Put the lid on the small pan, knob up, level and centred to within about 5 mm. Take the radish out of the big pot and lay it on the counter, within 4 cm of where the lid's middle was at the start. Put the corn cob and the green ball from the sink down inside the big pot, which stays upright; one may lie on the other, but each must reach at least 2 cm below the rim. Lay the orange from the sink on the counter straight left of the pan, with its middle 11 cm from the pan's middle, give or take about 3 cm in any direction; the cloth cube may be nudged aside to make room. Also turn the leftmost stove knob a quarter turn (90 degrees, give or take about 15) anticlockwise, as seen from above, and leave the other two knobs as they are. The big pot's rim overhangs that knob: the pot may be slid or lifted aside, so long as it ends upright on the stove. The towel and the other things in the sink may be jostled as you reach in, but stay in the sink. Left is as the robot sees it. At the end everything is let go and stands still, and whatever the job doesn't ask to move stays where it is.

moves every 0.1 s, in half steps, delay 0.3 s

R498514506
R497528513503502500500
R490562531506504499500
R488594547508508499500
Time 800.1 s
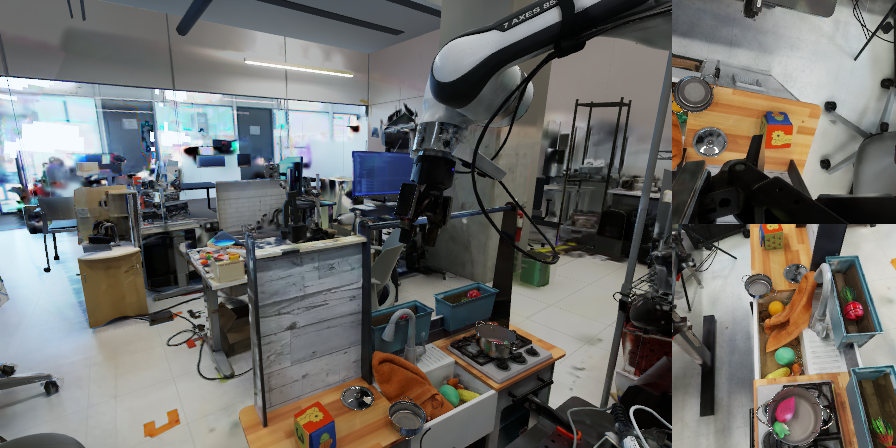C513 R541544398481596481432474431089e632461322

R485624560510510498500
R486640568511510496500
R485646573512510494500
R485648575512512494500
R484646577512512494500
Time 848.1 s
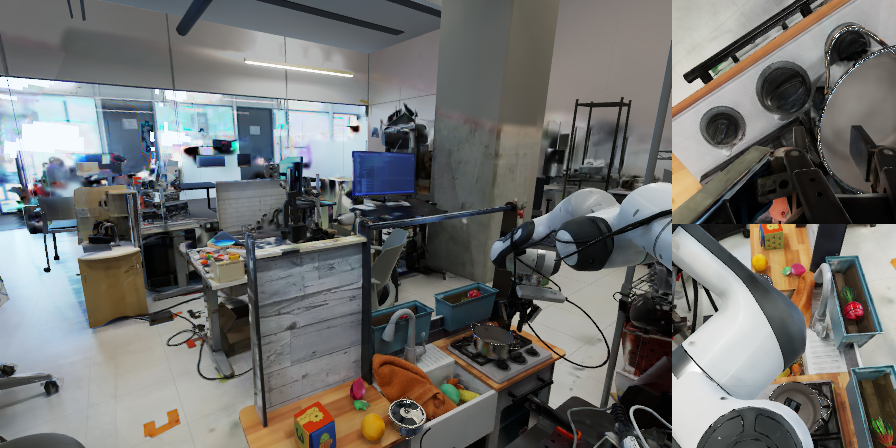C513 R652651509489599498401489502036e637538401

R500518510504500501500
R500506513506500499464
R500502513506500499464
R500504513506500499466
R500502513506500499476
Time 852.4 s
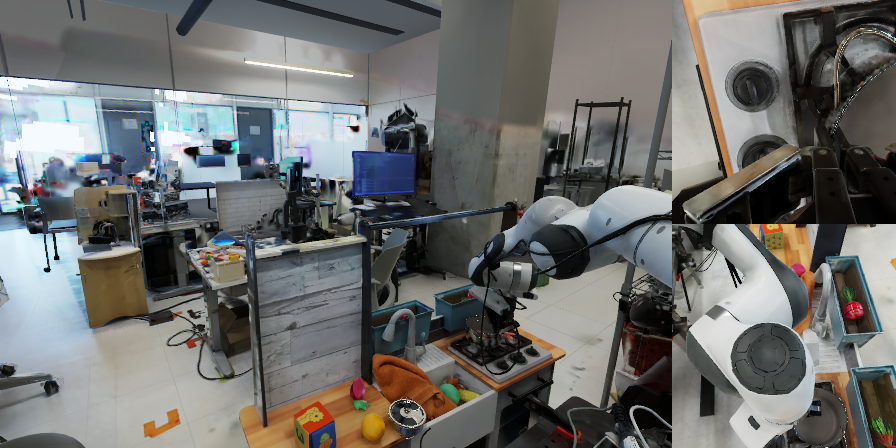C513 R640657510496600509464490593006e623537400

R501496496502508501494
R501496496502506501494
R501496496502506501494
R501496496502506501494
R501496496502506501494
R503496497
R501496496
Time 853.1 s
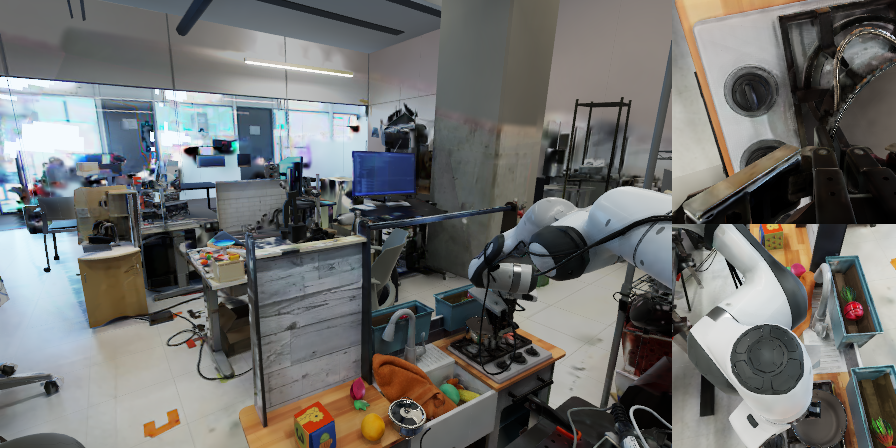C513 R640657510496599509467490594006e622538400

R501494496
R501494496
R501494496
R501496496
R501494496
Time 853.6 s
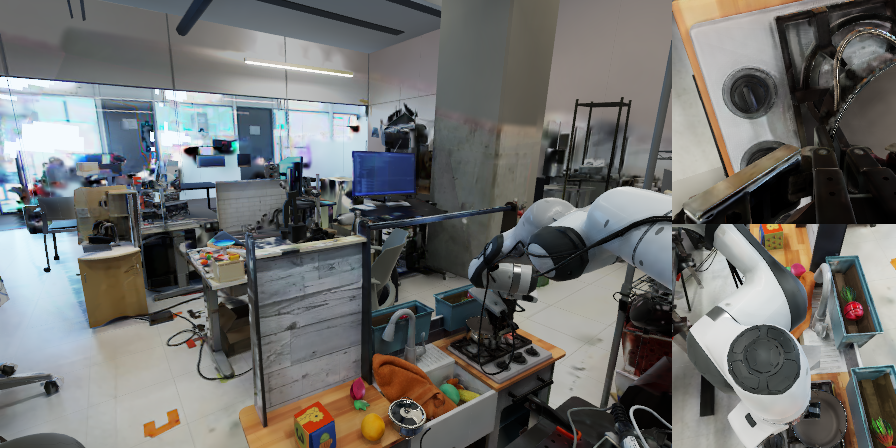C513 R640658510496599510469489594006e622538400

R501494496
R500496497
R498496499
R497496500
R497496500
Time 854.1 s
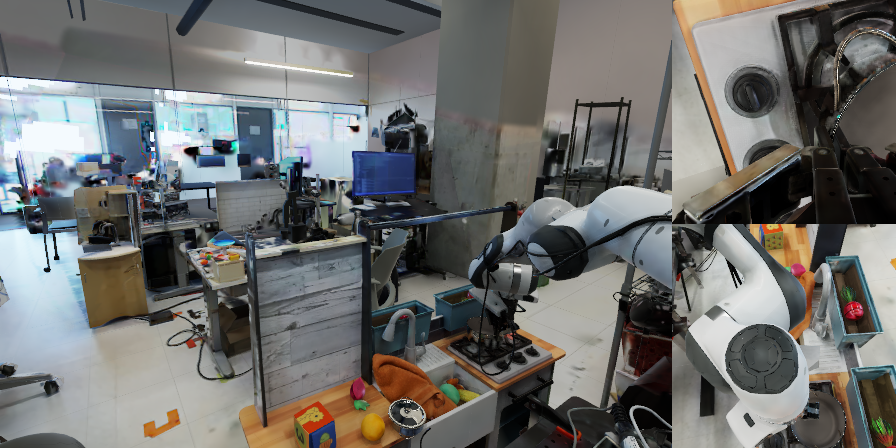C513 R641657510496599510469489595006e621537400

R496496502
R496496502
R496496502500498500526
R496496502500498500526
R497496500500500500525
R498500499500500500516
R500488490497500500506
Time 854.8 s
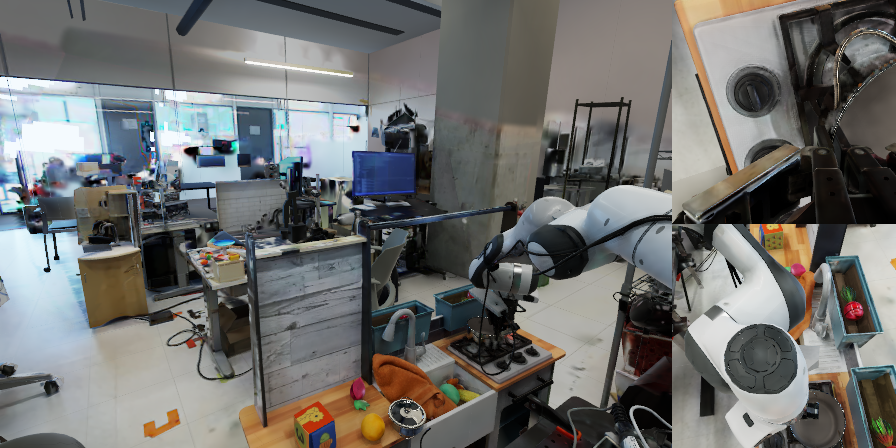C513 R640657510496599510469489595016e621537400

R501474480496500499500
R502450476497496497500
R503432471498490496500
R504444454498476496491
R504464439498464493491
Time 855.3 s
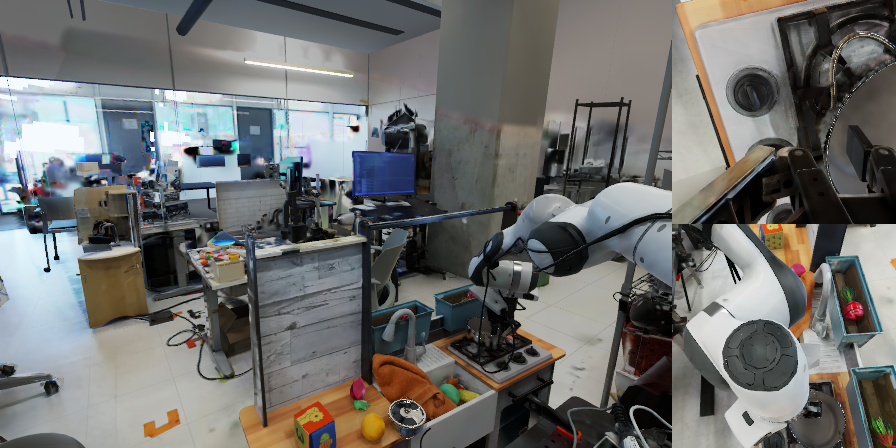C513 R640654509496599510469489595032e621533399

R508492424498458493492
R506512420499458492500
R506544448504466493500
R505566481508476494500
R506578502508486496500
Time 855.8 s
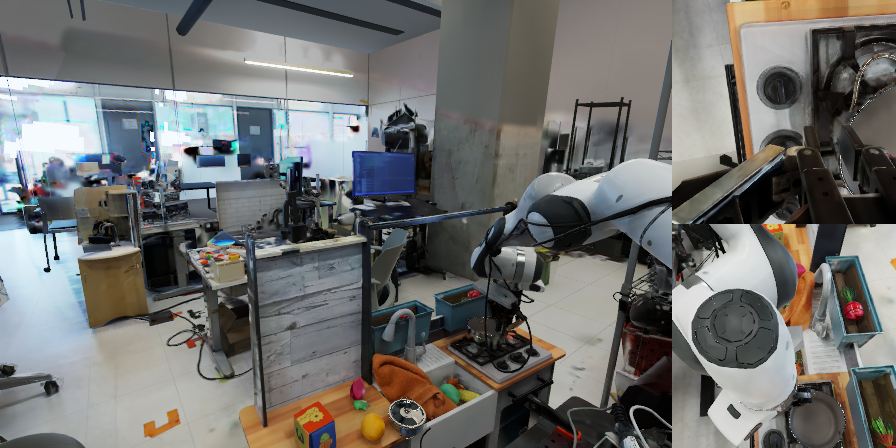C513 R640648500496600507451492587022e618523397

R509588515507494498500
R515582520507498498500
R518574525507500498500
R516560531507500498500
R515552533506500499500
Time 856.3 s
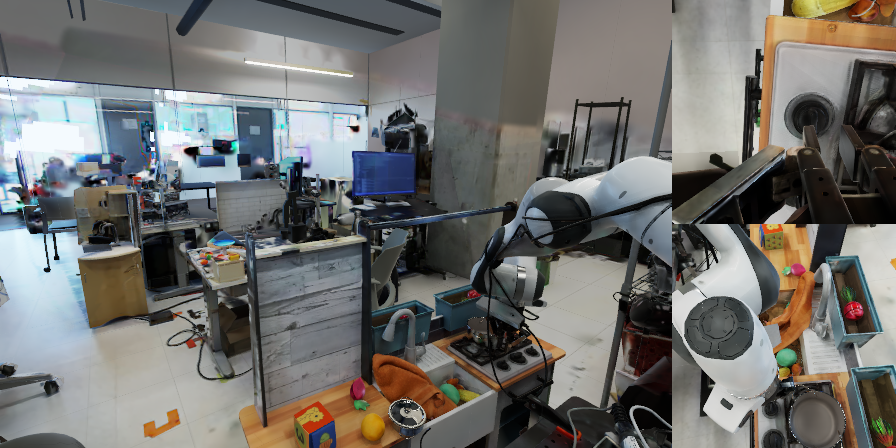C513 R638660494497600507442492581022e618524397

R511542527
R512536520503500500500
R510528519
R511520522
R511516524
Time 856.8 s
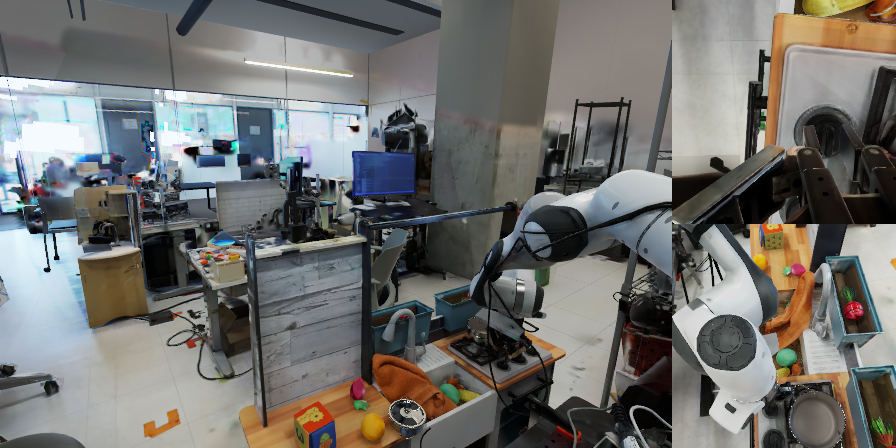C513 R639667493498600506441494581022e618530399

R511514524
R511514524
R512516523
R511514522
R506510518
R501506514
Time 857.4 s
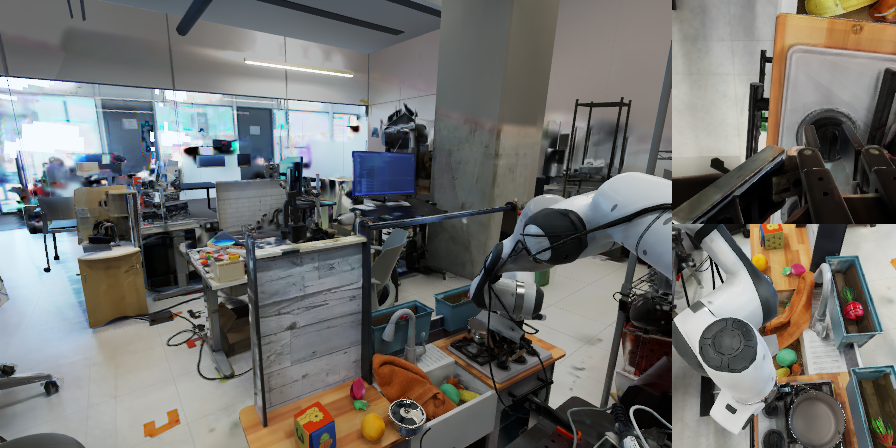C513 R639668494498600506441494581022e619531399

R498500509
R496498505
R496496502
R496496502
R496496502
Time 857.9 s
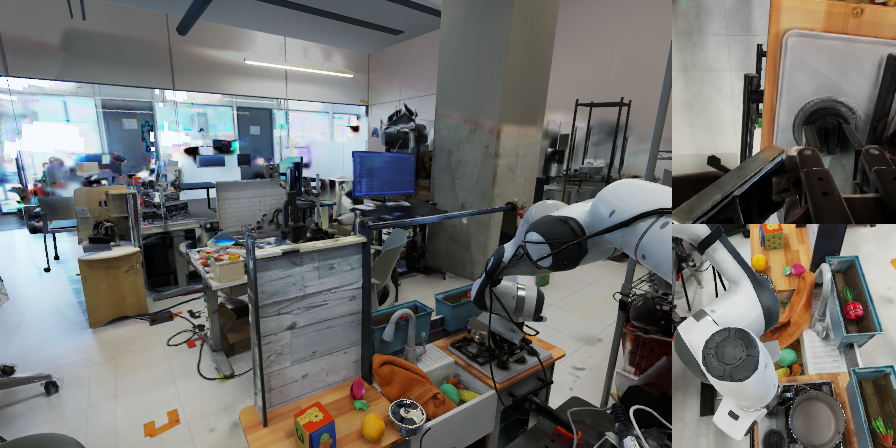C513 R640670496498600508441493581022e620534400

R496496502
R496496502
R496496502
R496496502
R496496502
R496496502
R496498502503502500478
R496498502503502500478
R495498503503500500480
R495496503503500500483
R495496503501492498483
R495496503501484498483
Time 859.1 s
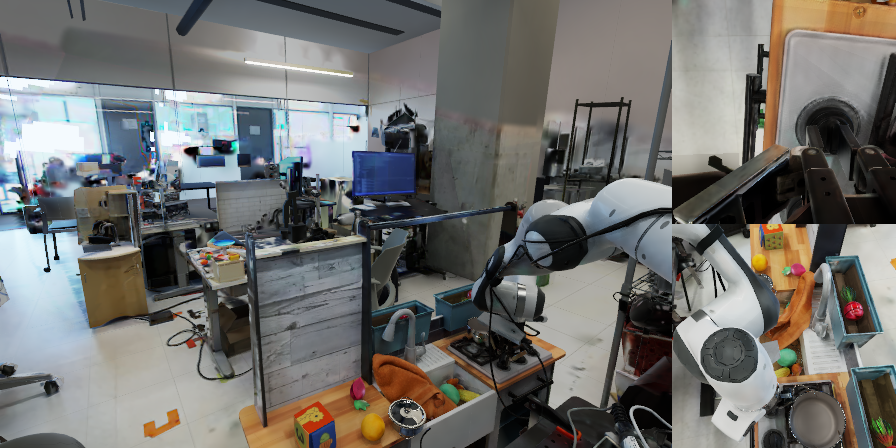C513 R641670495498600507442493581018e620534399

R493496505503464497490
R493496505504446495490
R493496505502432494490
R492496504502424494490
R500500500500500500489
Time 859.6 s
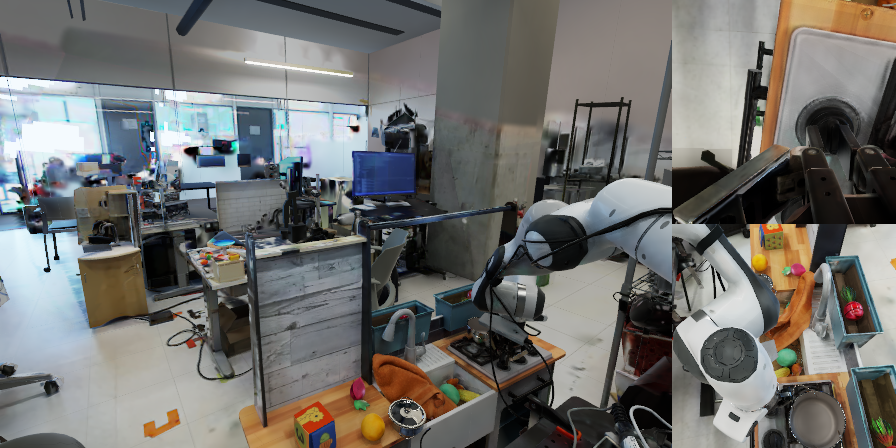C513 R641670495498600507431494572017e620534400

R500500500500500500492
R500500500500508500492
R500500500500502500492
hold
R500500500500494500492
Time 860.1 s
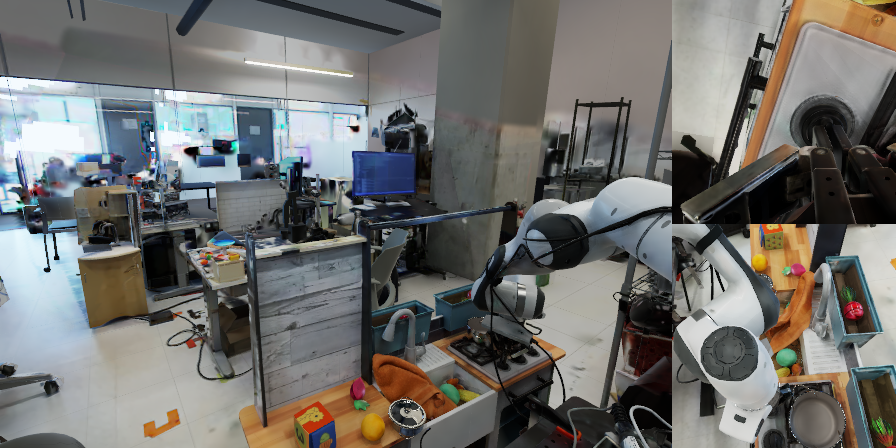C513 R640670496498600508425493566008e621534400

R500500500498486499492
R500500500500472497492
R500500500498460496492
R500500500498450496492
R500500500497446495492
R498500499497442495492
R498500499497442495492
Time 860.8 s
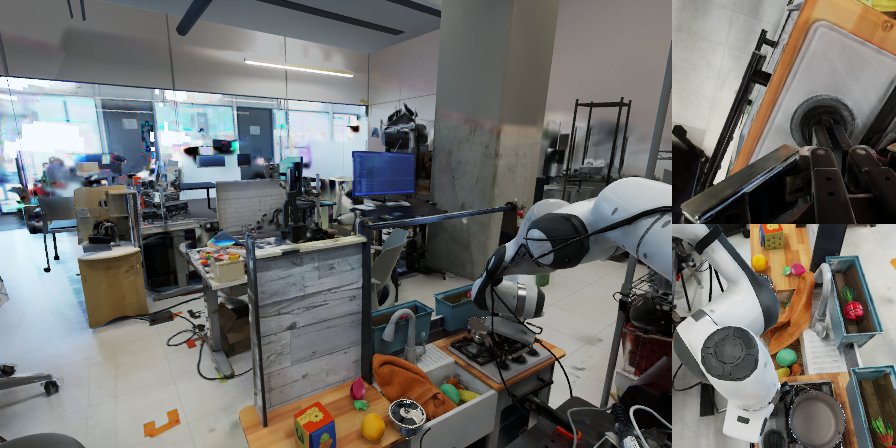C513 R640670496498600508416494553008e621533400

R498500499497440495492
R498500499495440496492
R498500499495440496492
R498500499495442496492
R498500499495442496492
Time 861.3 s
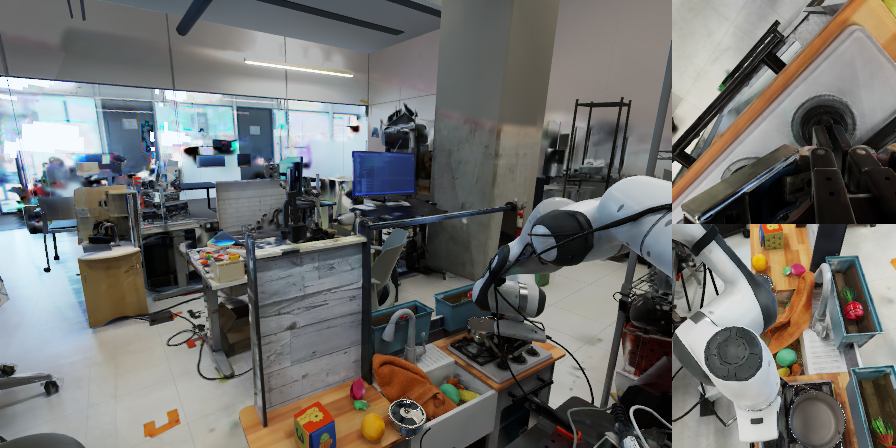C513 R640670496499600506401498517008e624533400

R498500499495440496492
R498500499495440496492
R498500499494440498492
R498500499494440498492
R497500500494440498492
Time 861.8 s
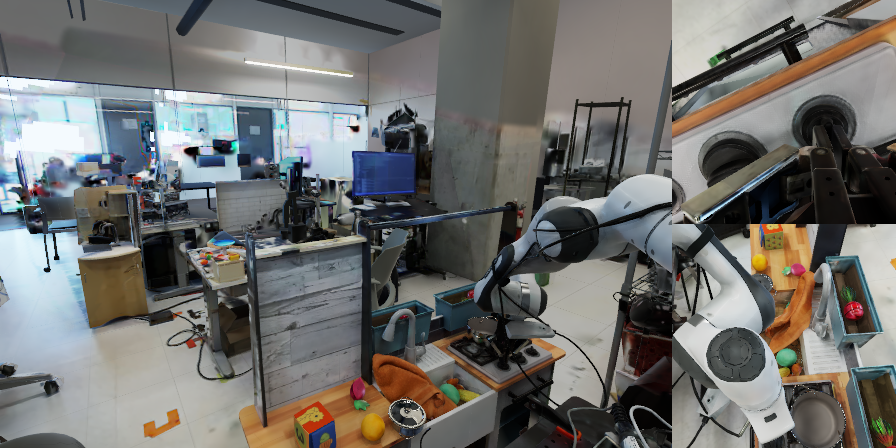C513 R640670496499600505401500485008e627533400

R498500499494446498492
R497500497494452498492
R497500497494464498492
R497500497494472498492
R497500497496482499492
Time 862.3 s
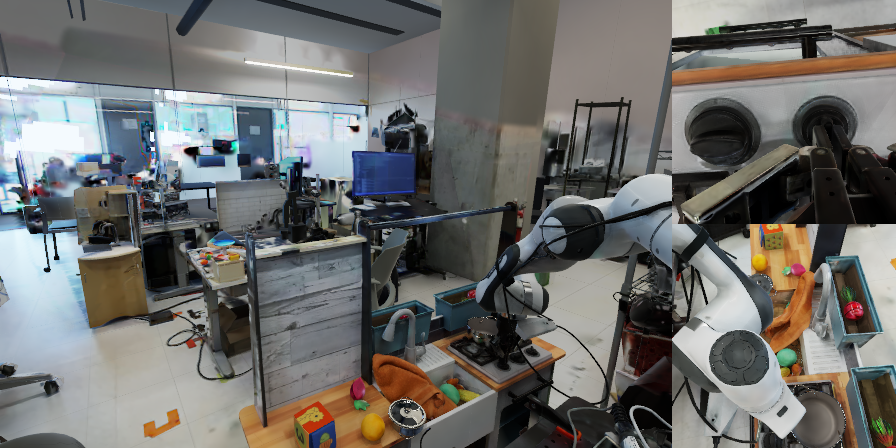C513 R640670496499600504412501453008e630533400

R497500497496488499492
R497500497496492499492
R497500497496494499492
R497500497496494499492
R497500497496494499492
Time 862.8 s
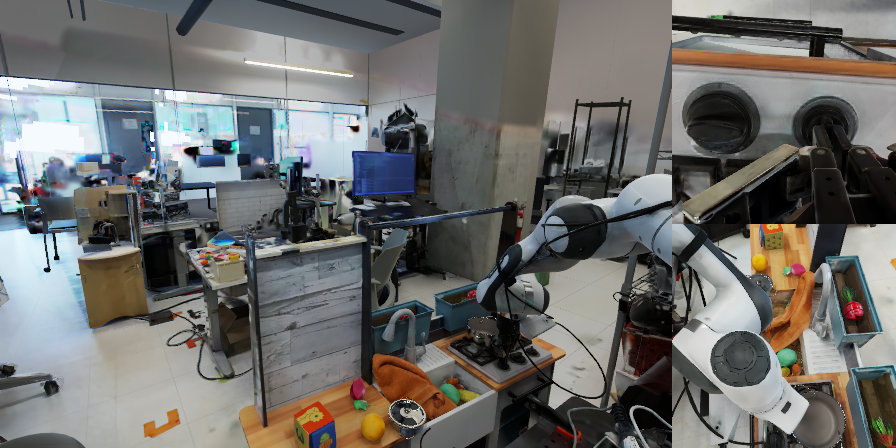C513 R640670496499600504417501444008e631533400

R497500497496496499492
R497500497496496499492
R497500497496496499492
hold
hold
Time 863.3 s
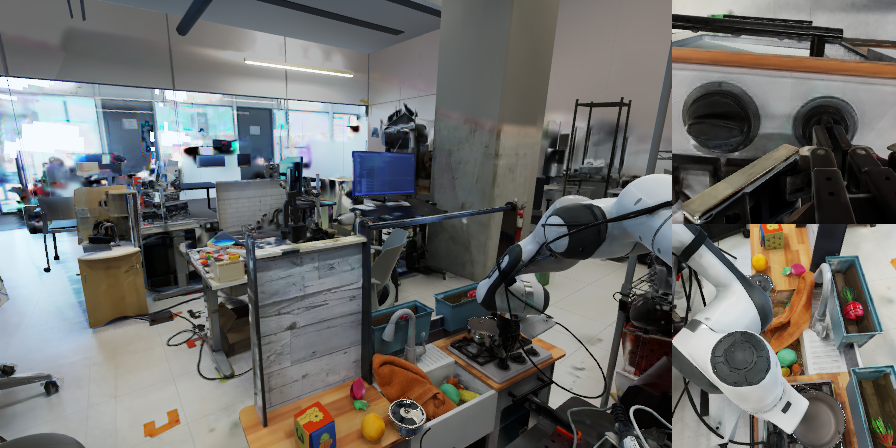C513 R640670496499600504418501443008e631533400

hold
hold
hold
hold
hold
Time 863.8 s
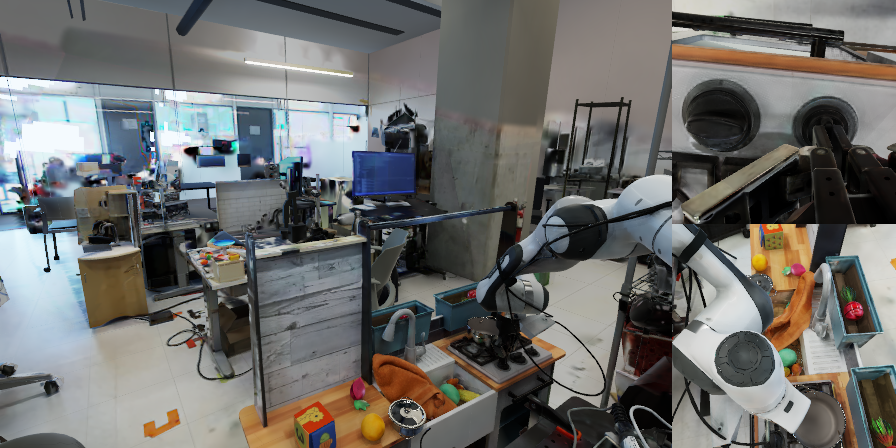C513 R640670496500600502419501442008e631533400

R497500497500502500528
R497500497500502500528
R497500497500500500527
R511504493498500499518
R523486475494500495509
